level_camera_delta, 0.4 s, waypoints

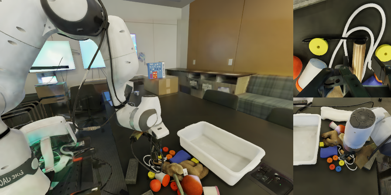R 31 504 514, 6 100 -2, 32 0 95, 40. Camera 553, -2 30 95, 100 5 0

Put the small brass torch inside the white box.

R505531502500500500499
